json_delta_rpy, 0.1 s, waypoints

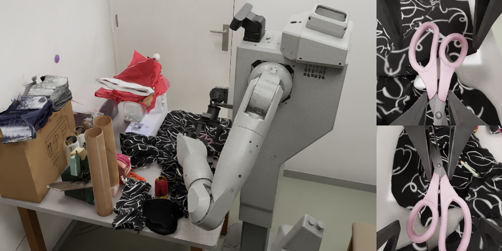R 297 -60 139, 0 69 -73, 100 0 0, 89. L 298 12 135, 0 -71 -70, -100 1 0, 23. Camera -239 1476 1323, 31 -76 -56, -93 -38 0

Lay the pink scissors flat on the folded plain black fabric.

{"right": {"position": {"x": -0.2, "y": 0.2, "z": 0.6}, "rotation": {"roll": 0.4, "pitch": -0.2, "yaw": -0.2}, "grip": 1.00}, "left": {"position": {"x": -0.8, "y": 39.9, "z": -3.5}, "rotation": {"roll": 0.4, "pitch": -0.1, "yaw": 0.0}, "grip": 0.00}}
